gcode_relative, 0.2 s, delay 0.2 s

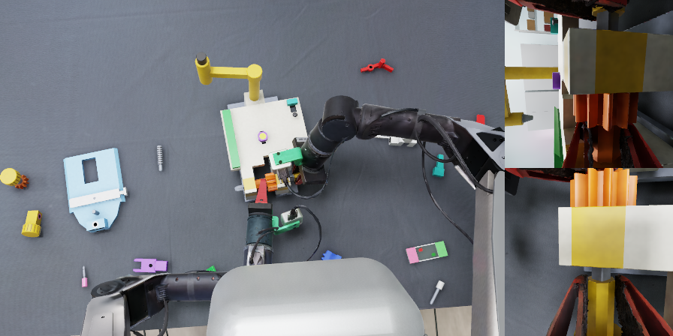R 399 -83 71, -21 28 -94, 98 9 -19, 18. L 386 4 66, 95 -18 -24, -25 -2 -97, 22. Camera 169 47 1035, 26 -3 -97, -10 -99 0

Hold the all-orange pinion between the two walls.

T1 G91 G1 X0.6 Y2.2 Z-0.2 A0.0 B0.0 C0.0 S16.1
T2 G91 G1 X0.0 Y0.0 Z0.0 A0.0 B0.0 C0.0 S18.6
